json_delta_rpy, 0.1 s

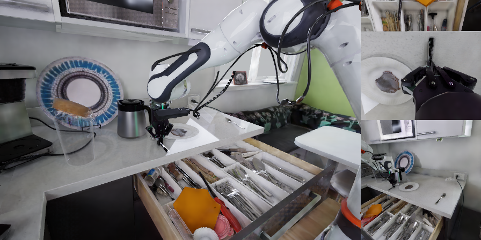R 645 235 17, 0 0 -100, -5 100 0, 11. Camera -35 529 382, 82 -48 -32, -49 -87 4

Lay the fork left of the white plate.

{"arm": {"grip": 0.04}}
